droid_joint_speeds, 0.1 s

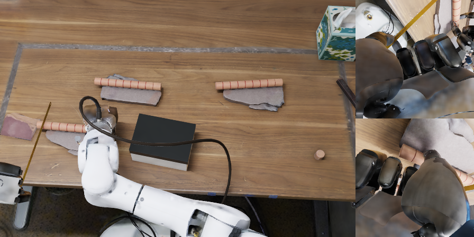R joints -27 8 -71 -82 -60 -65 22, 483 215 35, 3 21 -98, -99 14 0, 19, tips -18 -152 238, -19 -179 240, -3 -143 149, 20 -139 146, 38 -145 136. L joints 107 74 -36 -107 115 -55 63, 272 366 76, 19 -2 -98, 12 -99 5, 0, tips -15 155 233, -17 162 232, -4 148 149, 15 150 144, 34 154 132. Camera -6 -53 1114, 44 2 -90, 5 -100 0

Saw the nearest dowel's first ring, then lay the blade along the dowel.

[0.00, 0.03, 0.00, 0.03, -0.01, -0.01, 0.01, 0.90, 0.000, 0.000, 0.000, 0.000, 0.000, 0.000, 0.000, 0.000, 0.000, 0.000, 0.000, 0.000, 0.000, 0.000, 0.000, -1.03, 1.16, 1.55, 0.67, -1.10, 0.58, -0.20, 1.00, 0.000, 0.000, 0.000, 0.000, 0.000, 0.000, 0.000, 0.000, 0.000, 0.000, 0.000, 0.000, 0.000, 0.000, 0.000]
